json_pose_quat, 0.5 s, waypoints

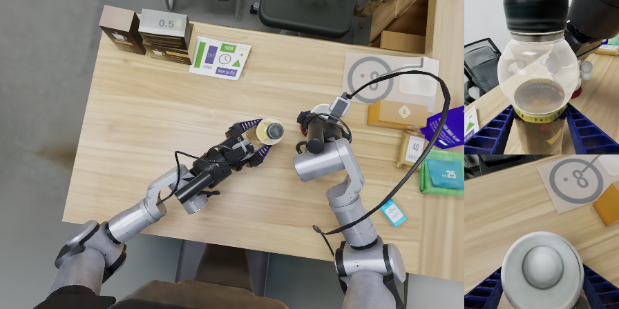R 520 -253 93, 62 -20 -76, -31 -95 -1, 90. L 443 -76 153, 69 -71 -17, -73 -65 -21, 67. Camera 282 1 908, 10 1 -99, 15 -99 0
{"right": {"position": [0.520, -0.253, 0.093], "rotation": [0.052, 0.926, -0.151, 0.341], "gripper": 0.090}, "left": {"position": [0.443, -0.076, 0.153], "rotation": [0.188, 0.668, -0.370, 0.617], "gripper": 0.067}}

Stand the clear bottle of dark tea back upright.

{"right": {"position": [0.521, -0.253, 0.078], "rotation": [0.053, 0.926, -0.150, 0.341], "gripper": 0.050}, "left": {"position": [0.445, -0.075, 0.154], "rotation": [0.187, 0.667, -0.370, 0.619], "gripper": 0.027}}
